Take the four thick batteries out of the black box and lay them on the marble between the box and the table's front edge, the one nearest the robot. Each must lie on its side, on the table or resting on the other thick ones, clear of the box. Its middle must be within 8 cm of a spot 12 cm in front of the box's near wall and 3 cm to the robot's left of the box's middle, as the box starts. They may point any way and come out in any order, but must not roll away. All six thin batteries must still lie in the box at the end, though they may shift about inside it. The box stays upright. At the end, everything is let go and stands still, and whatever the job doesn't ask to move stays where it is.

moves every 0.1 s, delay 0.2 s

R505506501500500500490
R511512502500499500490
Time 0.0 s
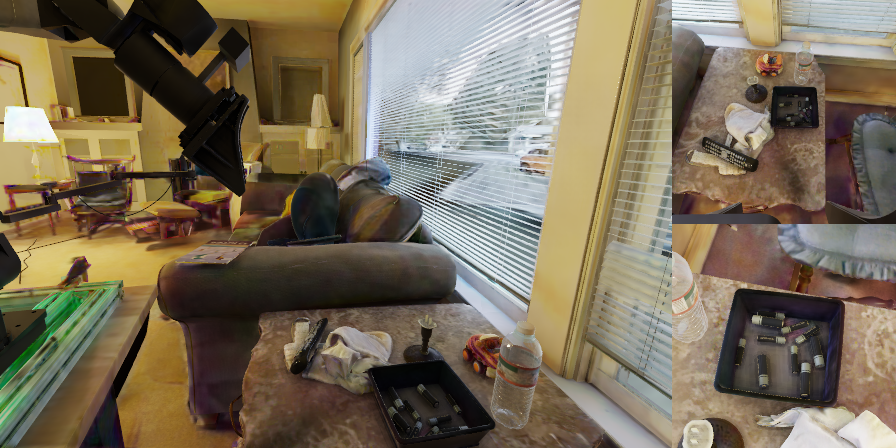C515 R469520362572567518524500403073

R520524504500498499495
R526537505500497500507
R528546506500497502500
R530547506500496502500
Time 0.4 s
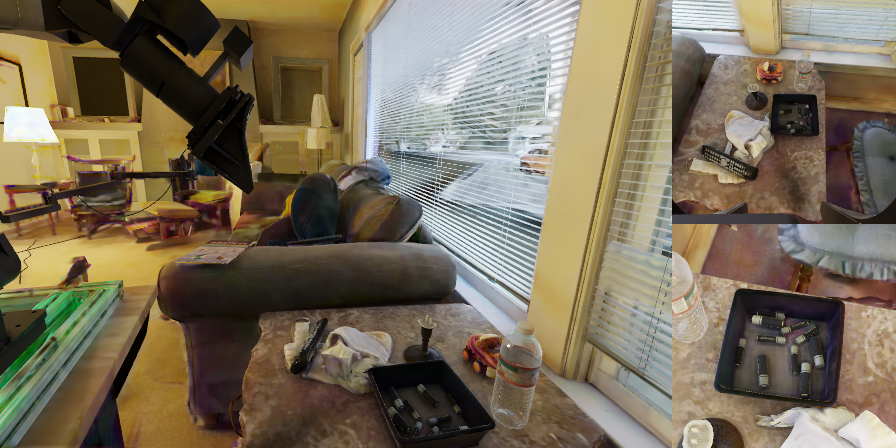C515 R473520363574565519525500403064

R532542506501496499500
R532541507501495498500
R524532506501496498500
R524533506501496498500
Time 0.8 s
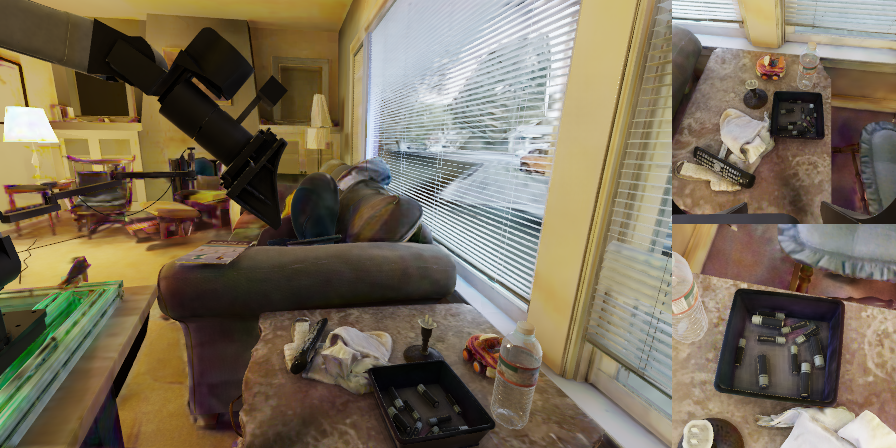C515 R482533364572566520527500404064

R525534506501496498500
R529541506501496499500
R521538504500496501500
R520539504500496501500
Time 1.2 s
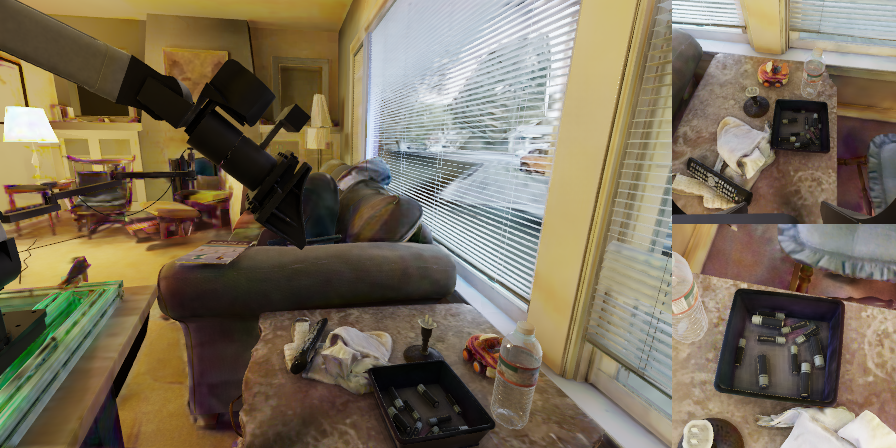C515 R490541366574563523529501404064

R522537504500496500500
R527542505501496499500
R521536504500497500500
R523532504501496499500
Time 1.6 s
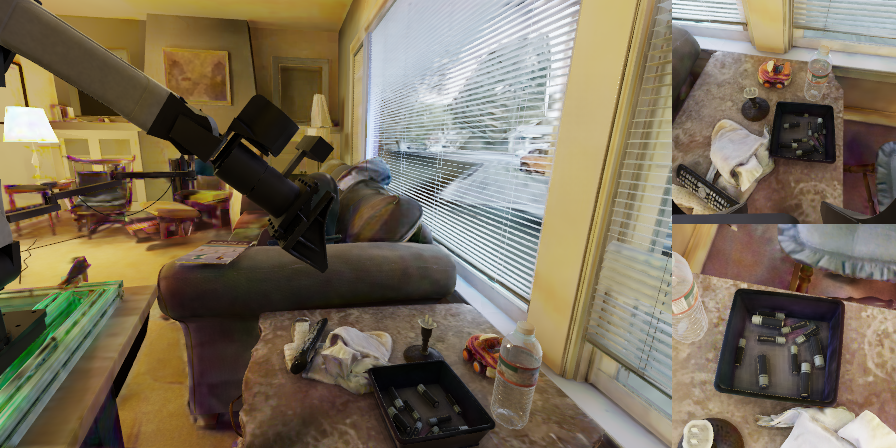C515 R498551368574563525532501405064

R527528506501496497500
R533532507501496496500
R525528505501496498500
R524529504501496498500
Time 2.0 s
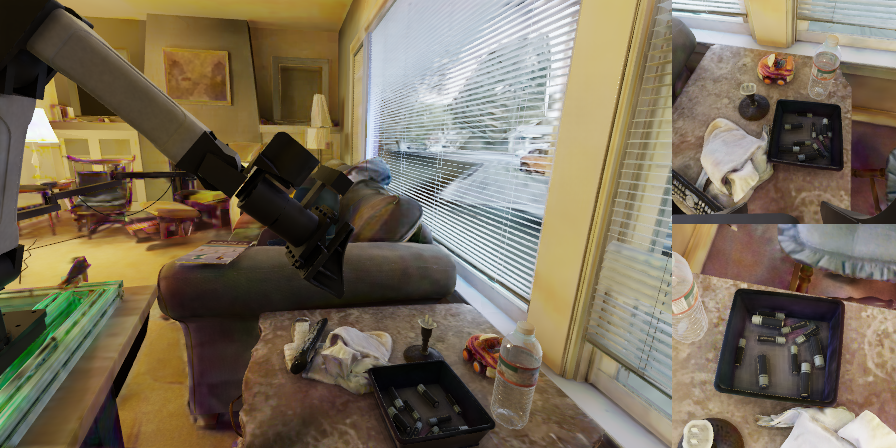C515 R504561369573563527534501406064

R526529504501496498500
R532533505501496497500
R523530505501496499500
R521533504501497499500
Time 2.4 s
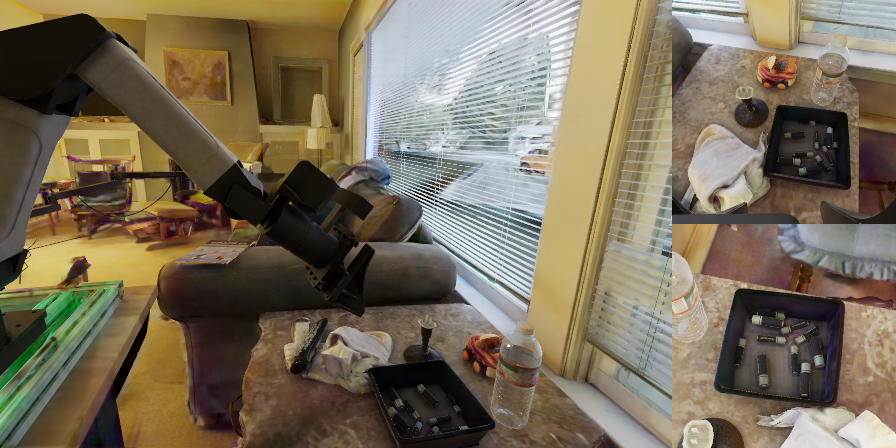C515 R513570371573561529536501407064

R523533504501497499500
R530537505501497498500
R520531503
R517533502
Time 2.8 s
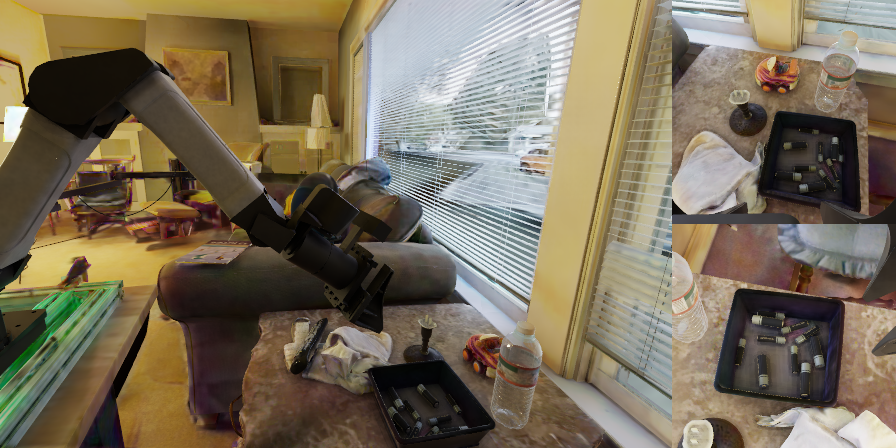C515 R521578373574559531538502408064

R519534503
R526538504500497500500
R525544504500497501500
R522548503500497503500
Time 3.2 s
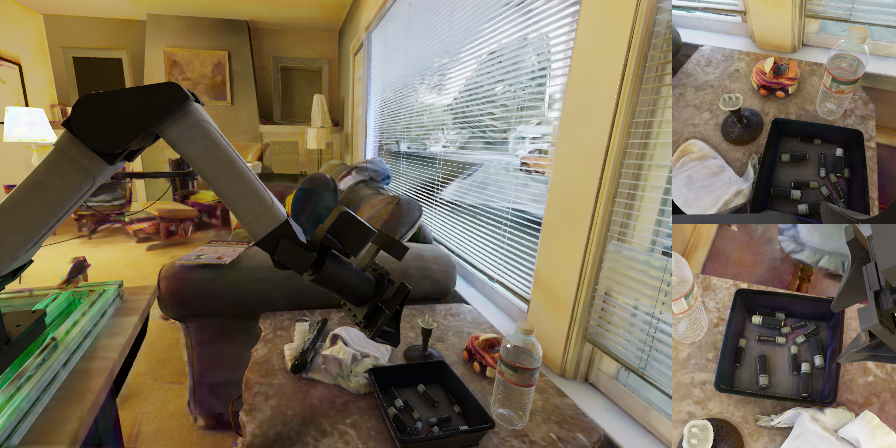C515 R529586374575558533539501408064

R521547503499498503500
R518544502499498503500
R512541501499498504500
R506539500499498505500
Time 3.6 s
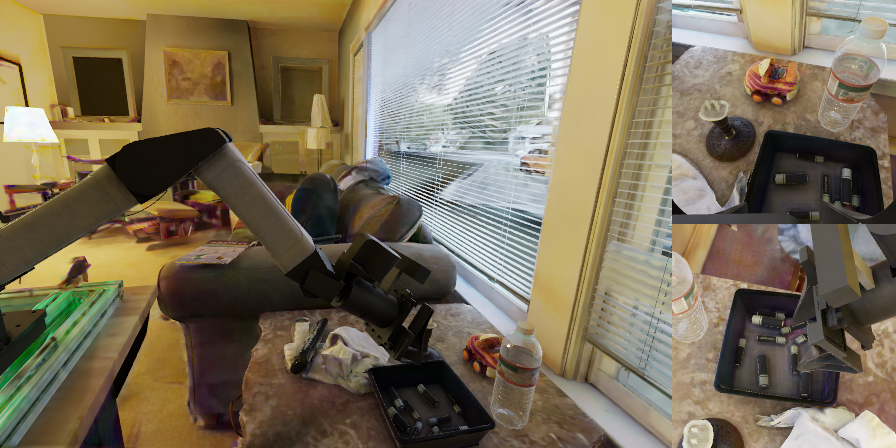C515 R539596376576556534540501408064

R502538499499498506500
R499536499499498507500
R496534498499499507500
R494532497499499507500
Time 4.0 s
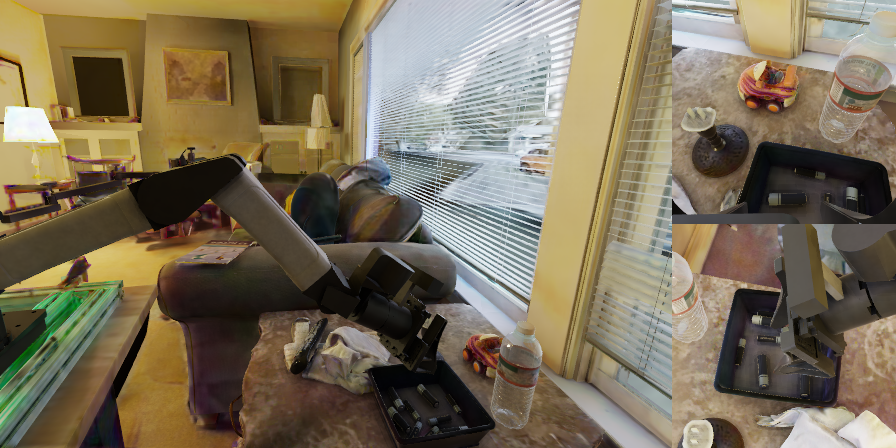C515 R546601378577554535541500409064

R493532497499499507500
R493532497499499507500
R493532497499499507500
R492532497499499507500
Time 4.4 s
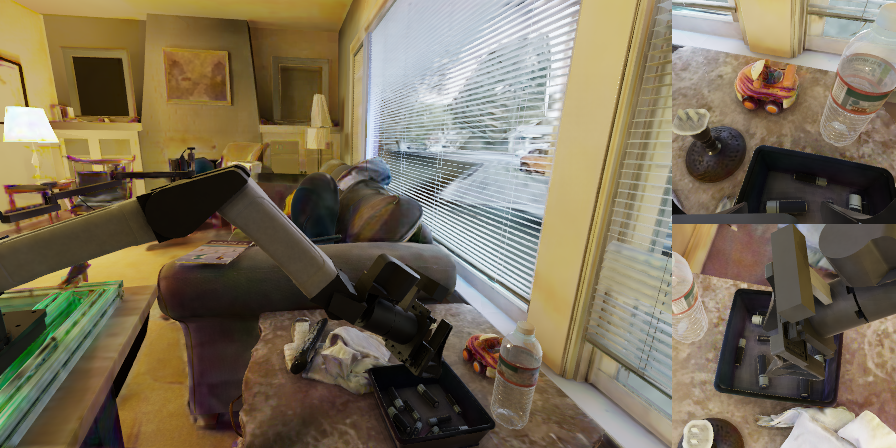C515 R548604378577554535541500409064

R491530497499499507500
R489528496499499507500
R488526496499499507500
R488525496499499507500
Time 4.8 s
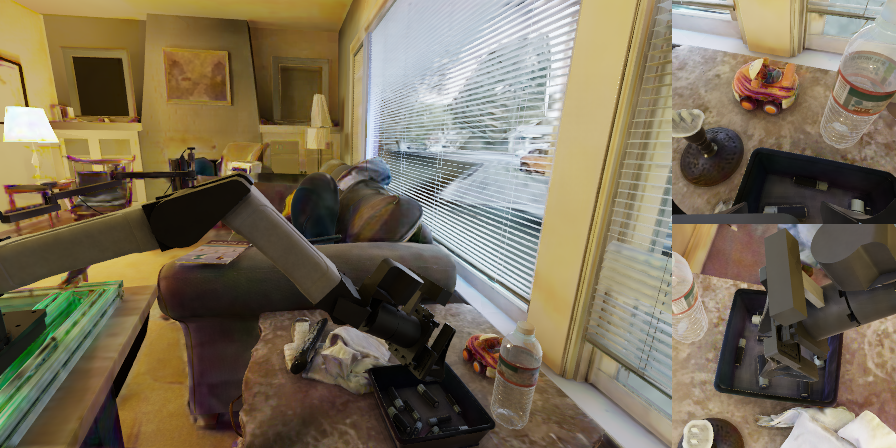C515 R549605378577554535541500409064

R488525496499499507500
R488525496499499506500
R488523496499499506500
R491517497499499505500
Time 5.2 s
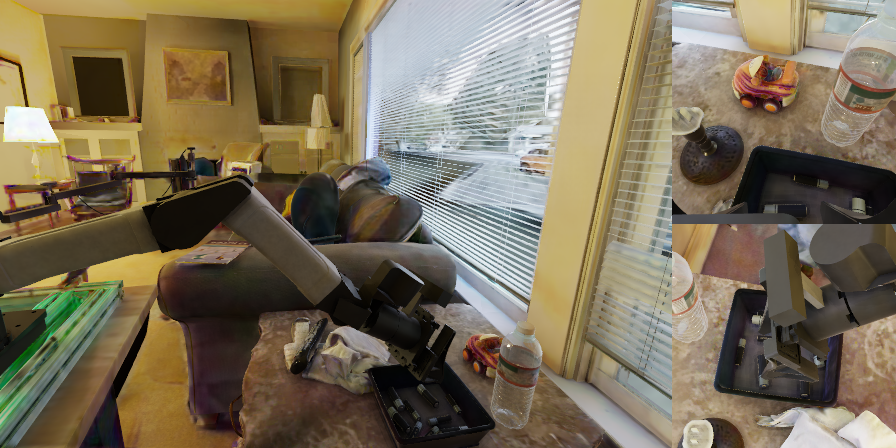C515 R549607378576555535541501409064

R494509499499499503500
R498502501
R501498502
R502497502
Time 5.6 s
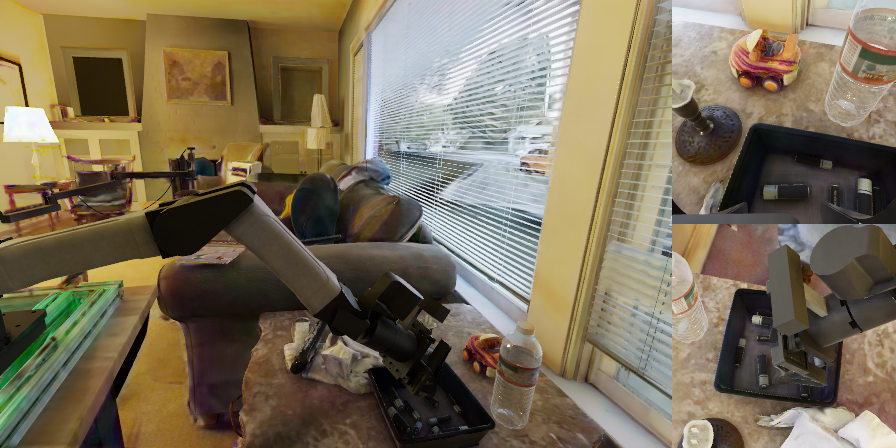C515 R546613377572560535542502409064

R502497502
R502497501
R502497501
R502497501
R502497501
R502497500
R502497500
R508499501501500498500
R513502503501500497500
R519508504501500496500
R516516504
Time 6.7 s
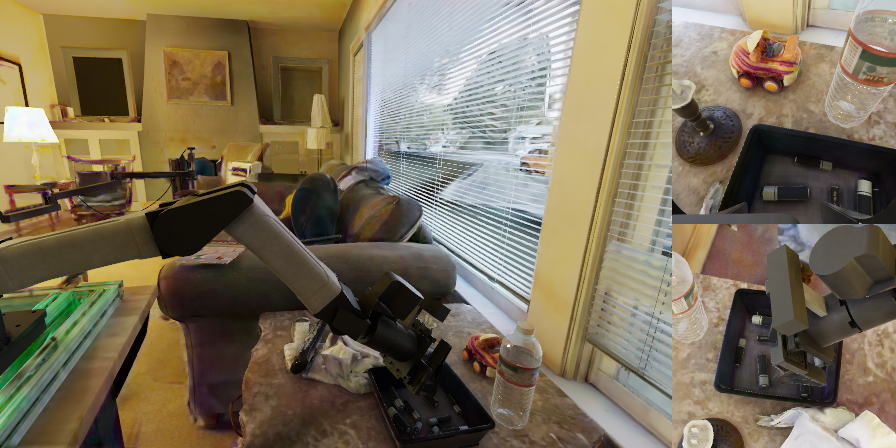C515 R547612377573558535542501409064

R509520502500500501500
R498524500500500504500
R491523498500500506500
R490521499500500505500
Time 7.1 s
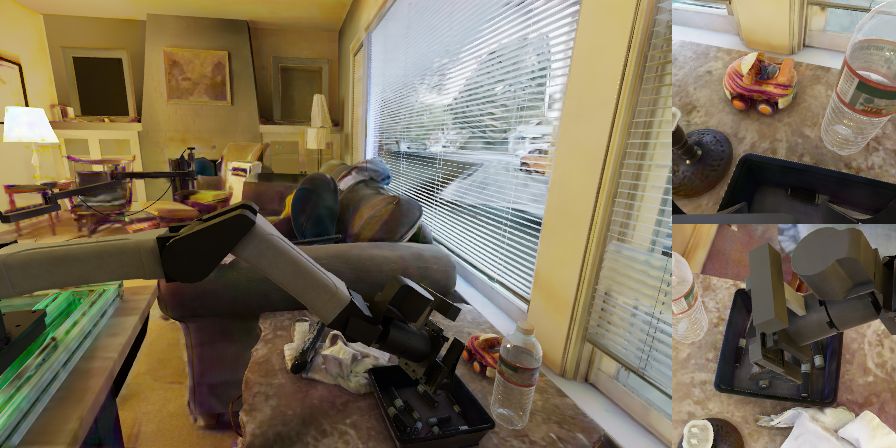C515 R555613379577553536542500409064

R492518499500500505500
R493516500500500504500
R493516499500500504500
R492516499500500504500
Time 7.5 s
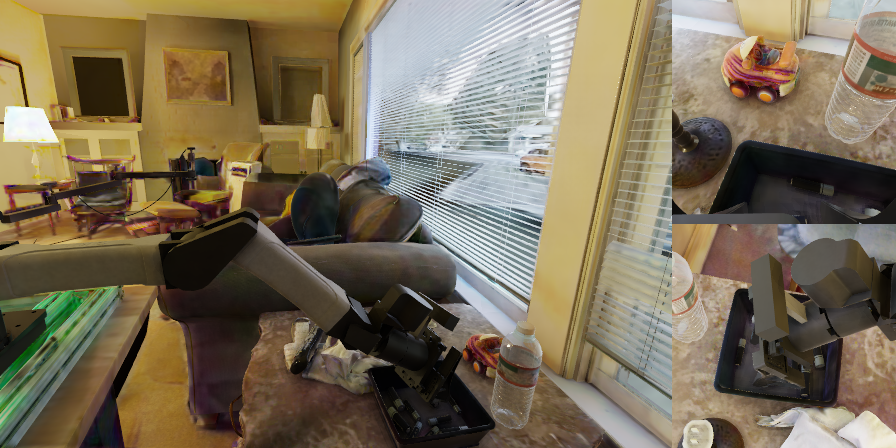C515 R553617379575555536543501410064

R492515499500500504500
R493512500500500504500
R494510500500500503500
R495509500
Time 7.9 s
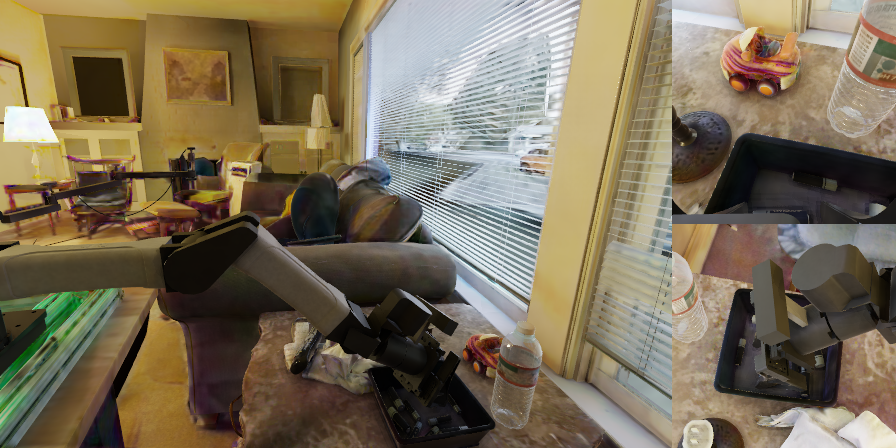C515 R552619379575556536543501410064

R495509499
R495509499
R495508500
R496506500
R498503500
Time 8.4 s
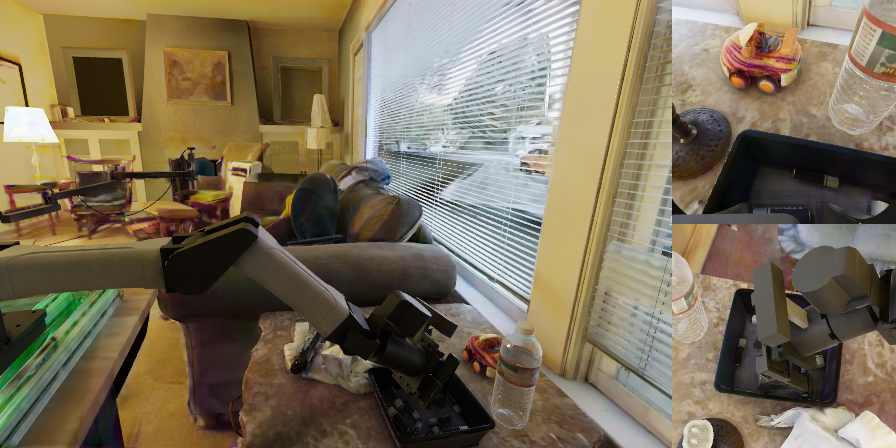C515 R552620378574557536543501410064

hold
hold
hold
R501498500
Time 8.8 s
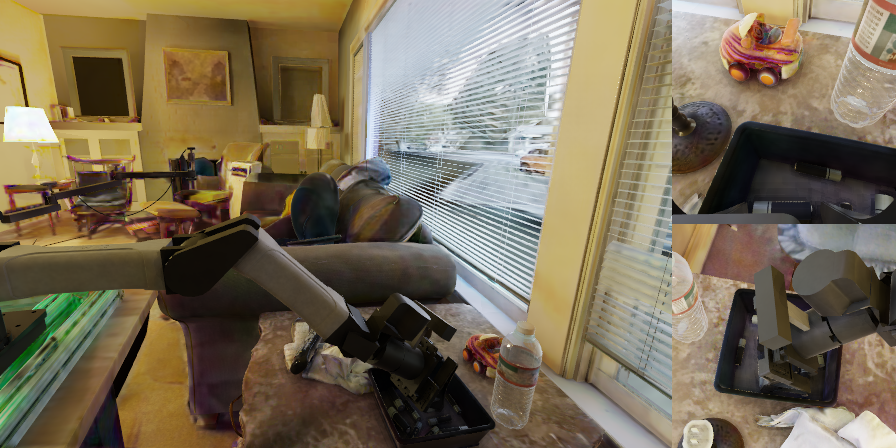C515 R551622378573558536543502410064

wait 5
R501499500500500500480
R501499500500500500480
R501499500500500500491
hold
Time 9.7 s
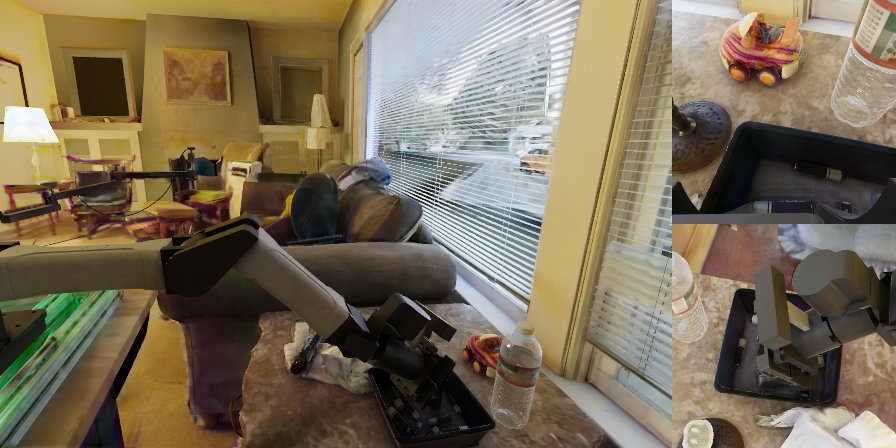C515 R551622378573558536543502410050

hold
hold
R503494500500500499507
R505487501500500498500
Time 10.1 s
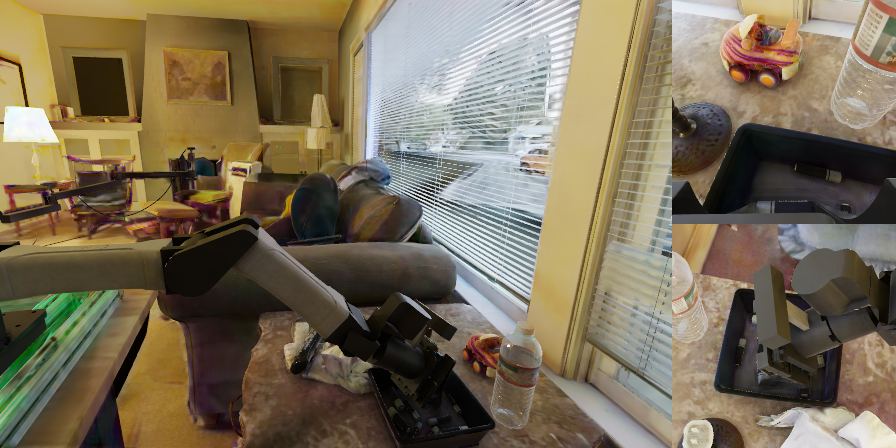C515 R551621378573558536543502410048

R512470502501500495500
R518453503501500492500
R523436504501500489500
R528419504502500487500
R526424504502500487500
R519429502502500489500
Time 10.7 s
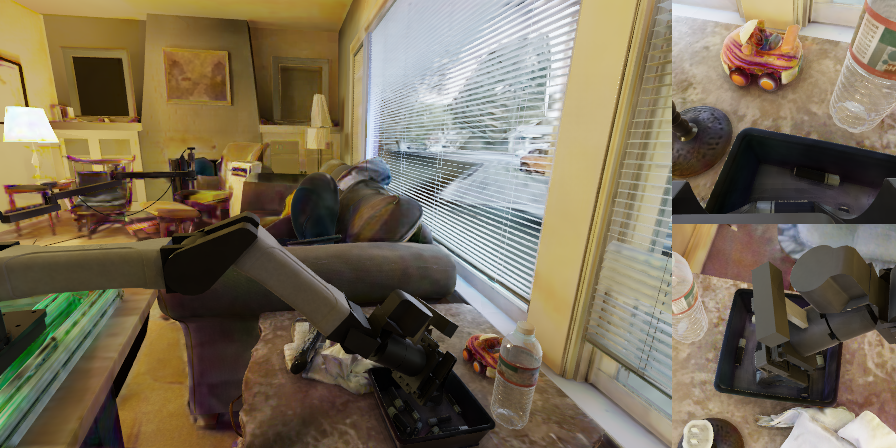C515 R552618379574557536543502410048

R508442500501500492500
R496455497500500495500
R490459496500500497500
R488456495500501496500
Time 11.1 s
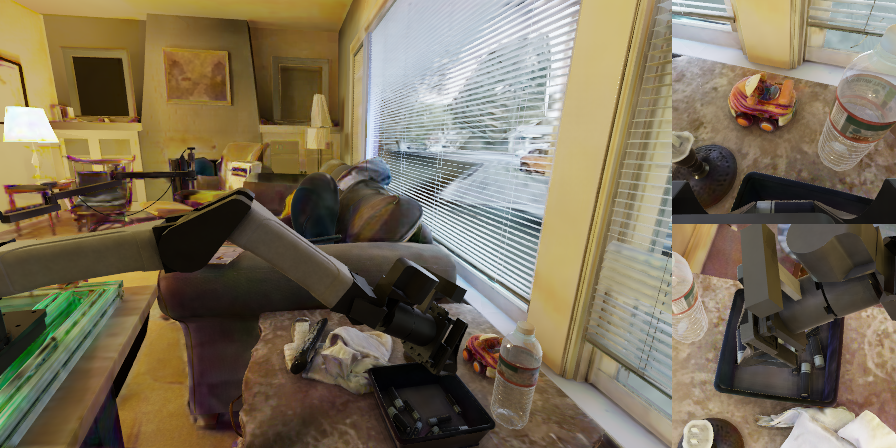C515 R556604379577552537543500410048

R490450494501501495500
R491445493501501493500
R492442492501501493500
R489443491501501493500
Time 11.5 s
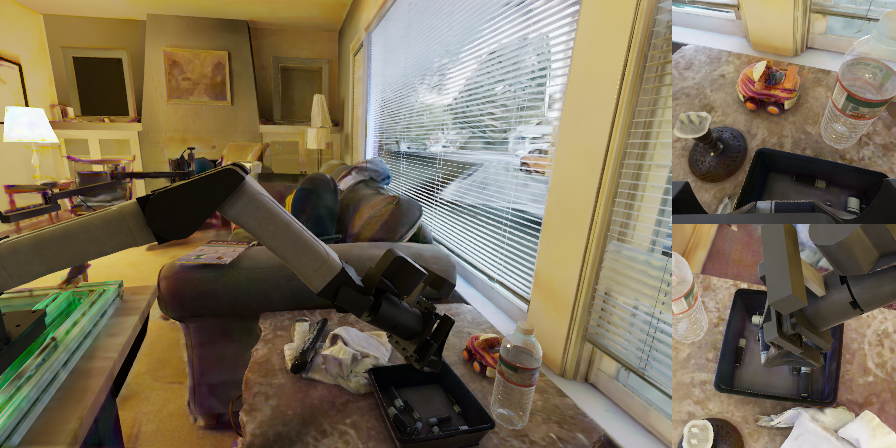C515 R548600378574556536543501410048

R487445491500501494500
R478456490500501495500
R471466489500501496500
R468478488500501497500
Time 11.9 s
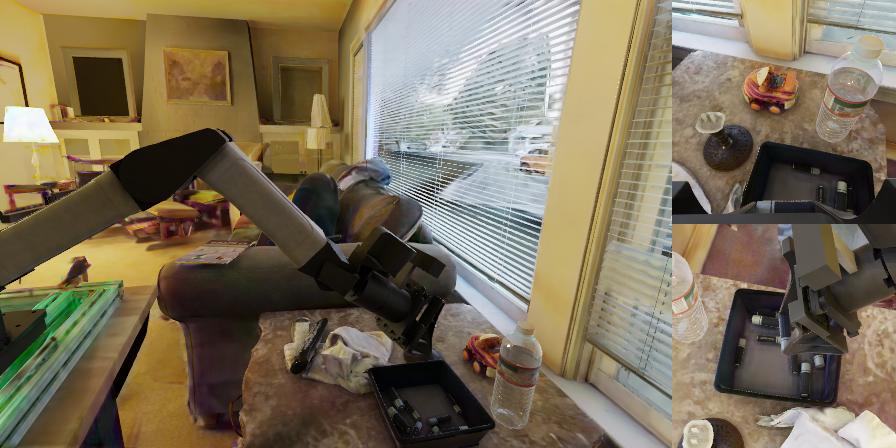C515 R541591375574557536542502409048

R473485488500501497500
R481486489500501496500
R487483492500501495500
R491479494500500493500
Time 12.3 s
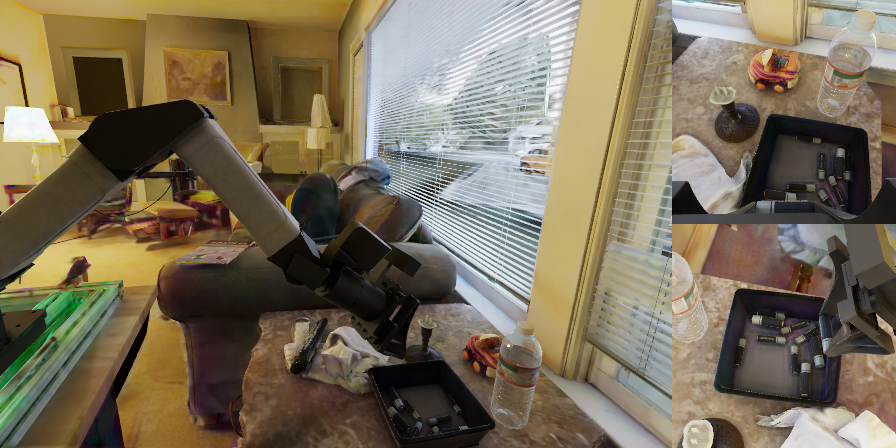C515 R529591372572561534541503409048

R497475496501500492500
R500475496501500492500
R502475496500500492500
R500477496500500493500
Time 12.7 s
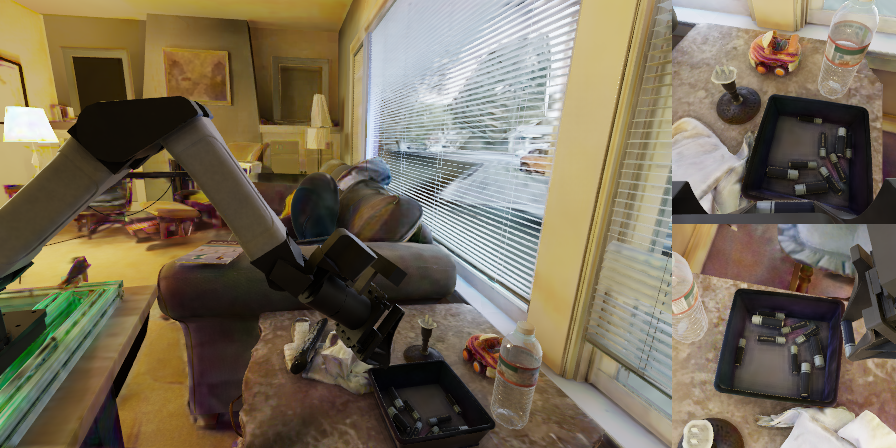C515 R523594370570562534541504409048

R498478497500500494500
R498479497500500494500
R498479496500500494500
R501478497500500493500
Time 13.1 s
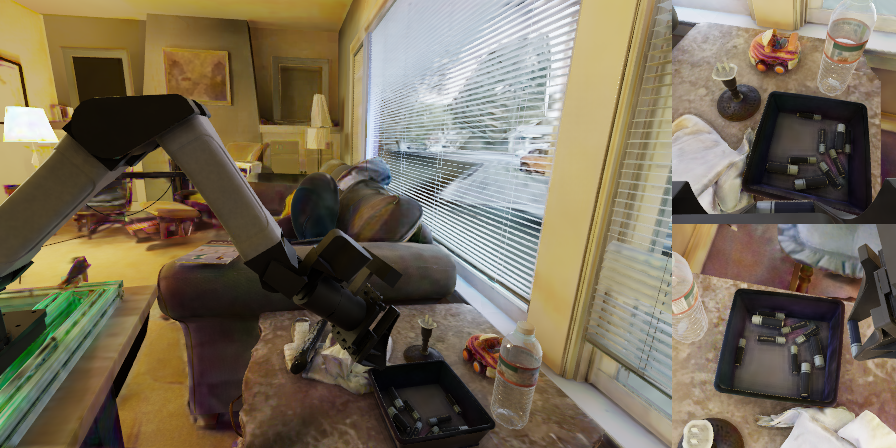C515 R521594369570562534541504409048

R503477497500500493500
R506476498500500493500
R506476498500500493500
R506476498500500493500
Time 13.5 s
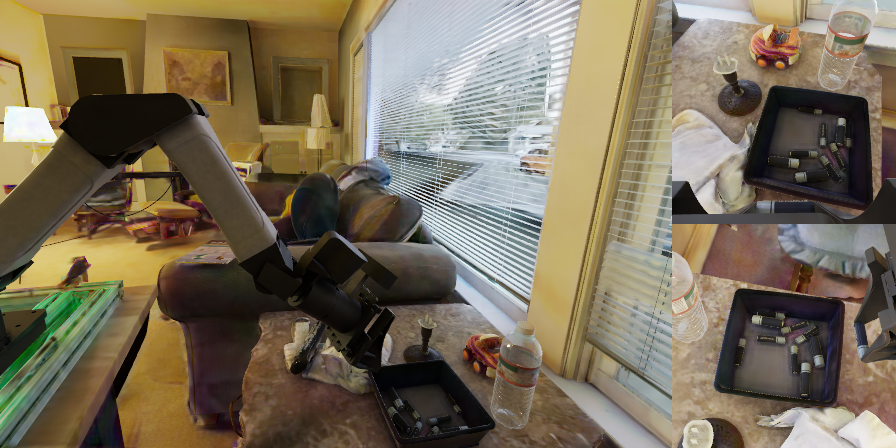C515 R520594369570563534540504409048

R506476498500500493500
R507478498500500493500
R506485499500500495500
R502496499
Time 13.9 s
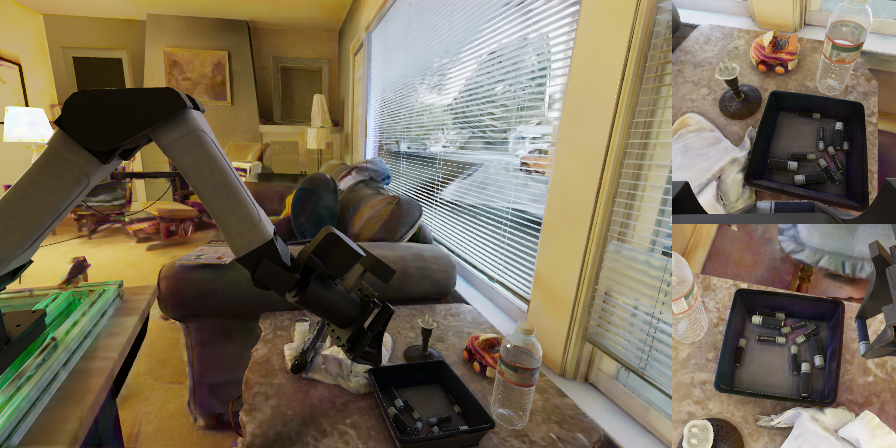C515 R520591369572561534540503409048

R497505499
R495508499
R496507499
R498505500
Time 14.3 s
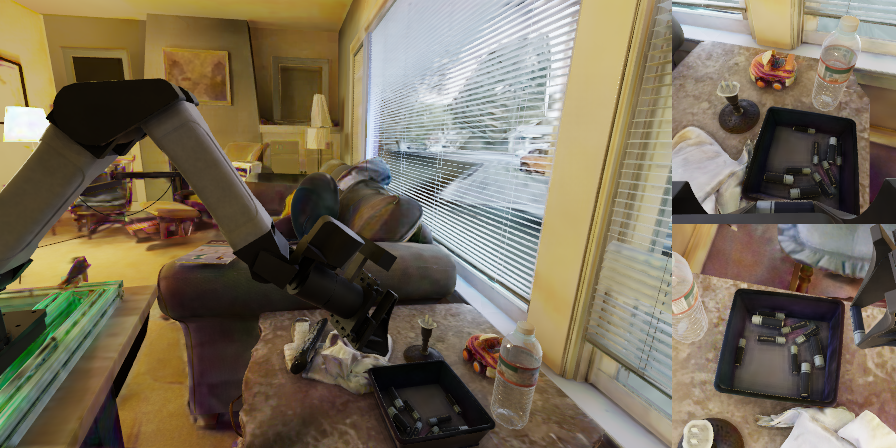C515 R522587369575557534541501409048

R499504500
R499504500
R499504500
R499504500
R499504500
R496510500
R493516500500501501500
R487529500500503500500
R481541501500504499500
R482541501500505499500
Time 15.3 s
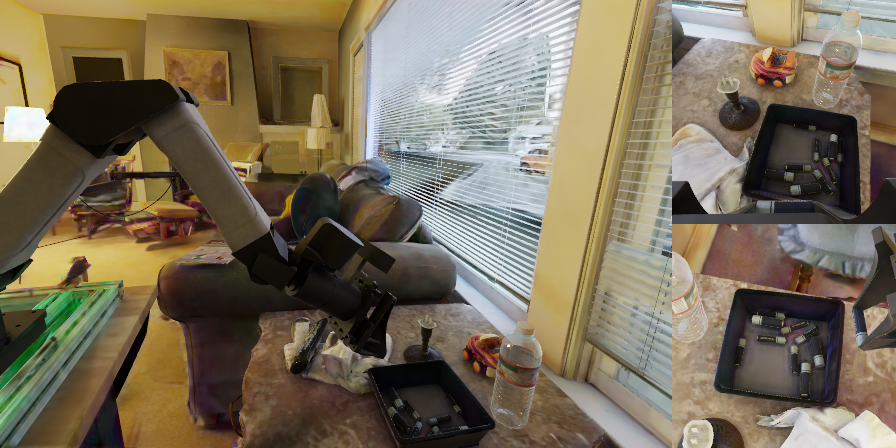C515 R521588368575557534541501409048

R483540501501506498500
R488533505502505495500
R492527506502505493500
R491531506502505493500
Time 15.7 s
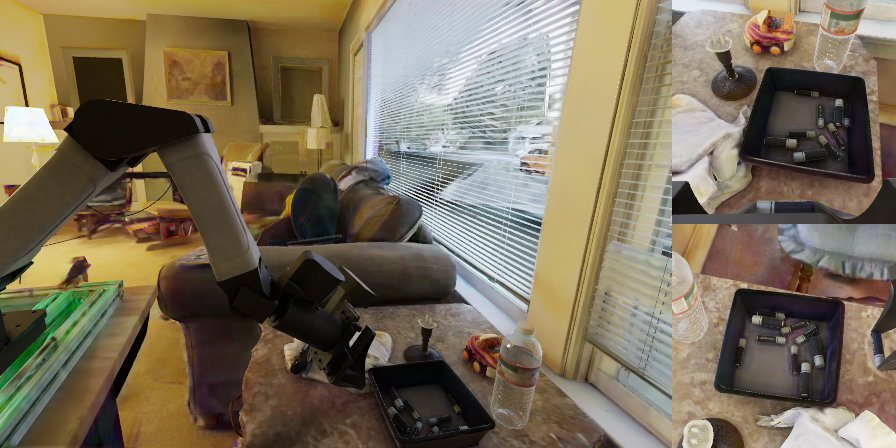C515 R513603367573561531537502407048

R489533505502506494500
R493524504502505494500
R494521503501504496500
R497517503501503497500
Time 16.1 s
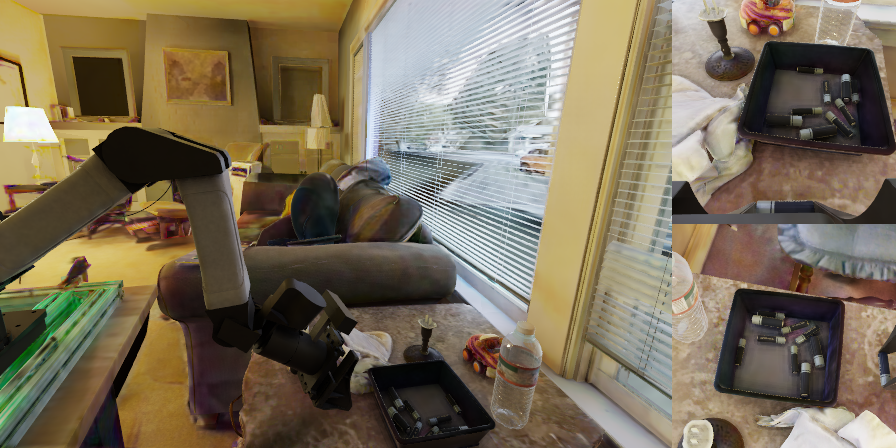C515 R508615367575559528534501406048

R499515503501502497500
R497516503
R499511503501501499500
R503505504
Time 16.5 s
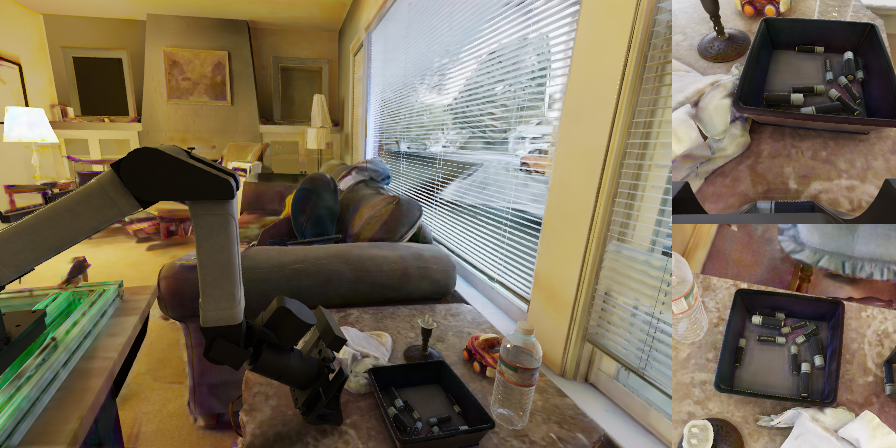C515 R505621367576560526532501405048

R505500505501501497500
R505500505
R503501504501501498514
R503501505501501498513
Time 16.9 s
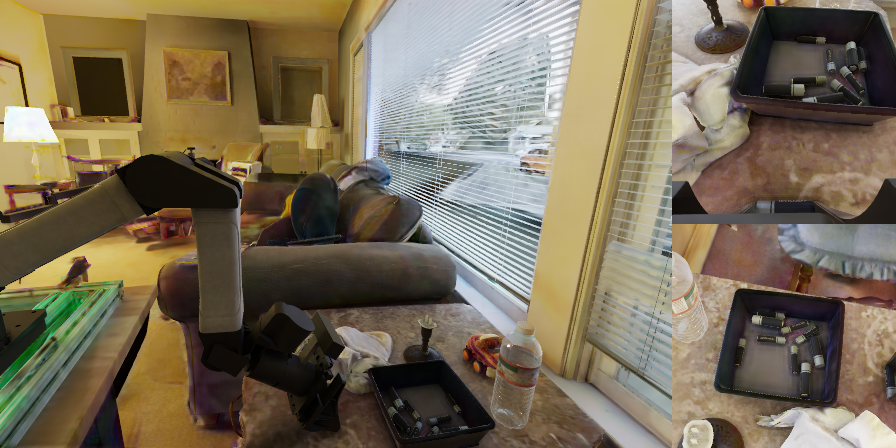C515 R504623367576560526532501405048

R503501505501501498510
R503501504
R502500502
hold
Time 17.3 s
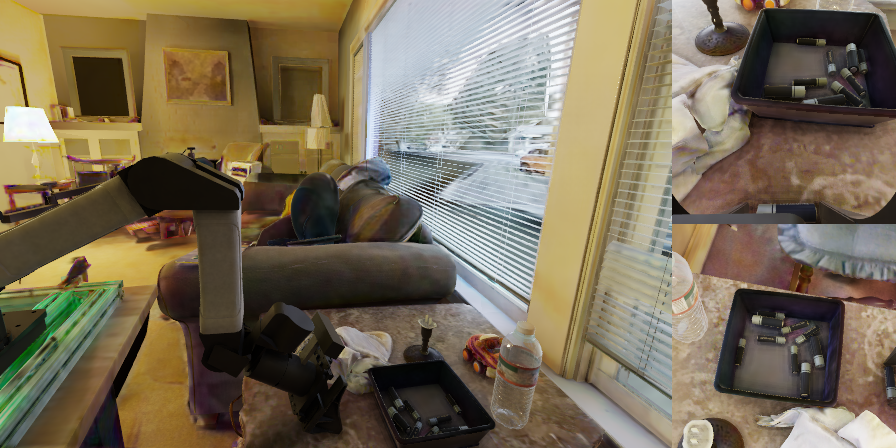C515 R504624367576559526532501405061

hold
R500496500
R499492500
R499480500
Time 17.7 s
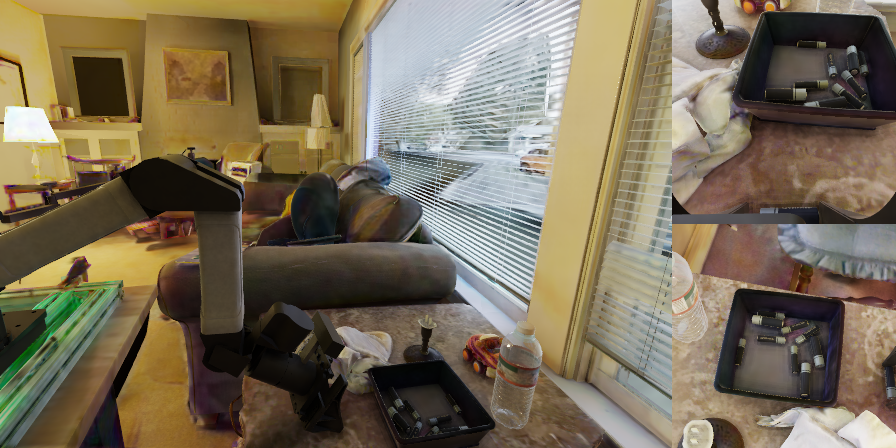C515 R505623368577558526531501405061

R499469500
R501457500
R506450500
R516451497495502499500
R522457492491503500500
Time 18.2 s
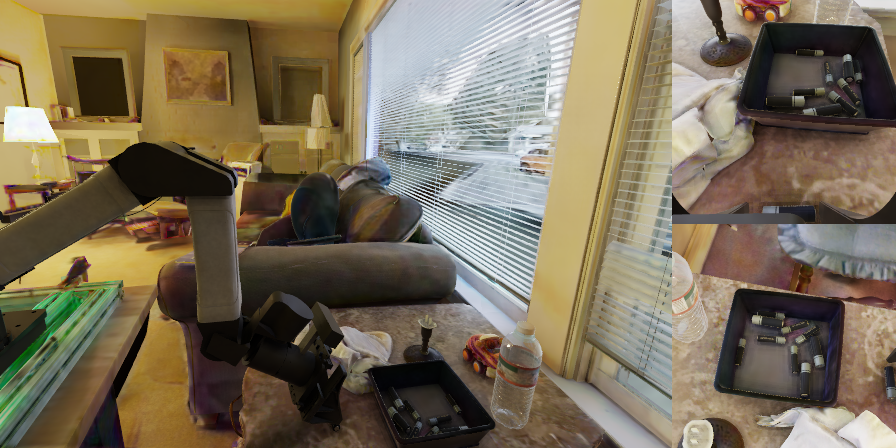C515 R505617368577558526531501405061

R528469489488505502500
R533474487486505502500
R531478486485505502500
R531489485485504503461
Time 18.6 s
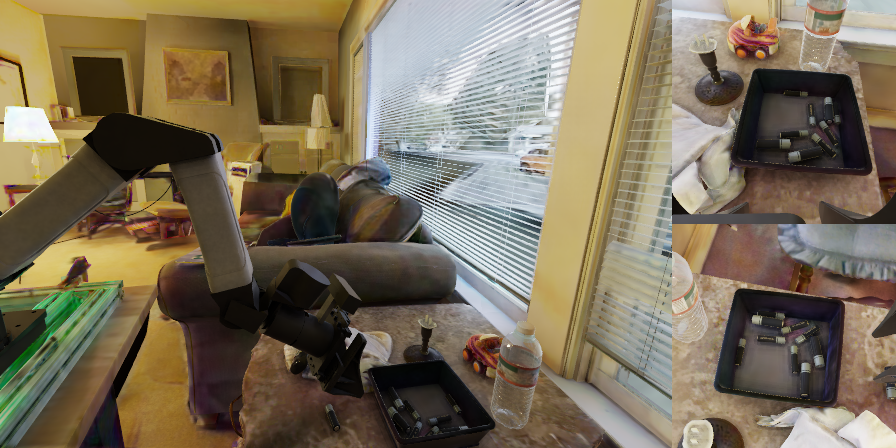C515 R515604367581555520527495404061

R531500484486504503461
R525511485488503504474
R519527483488502507495
R518535482489502509510
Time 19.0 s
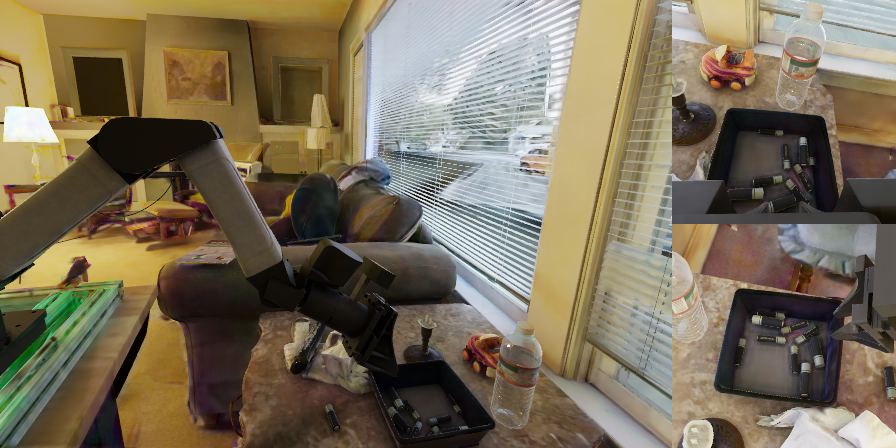C515 R531596365585551510521484404019

R520533483490502508500
R519526484491502506500
R516520483492502505500
R514517483493502505500
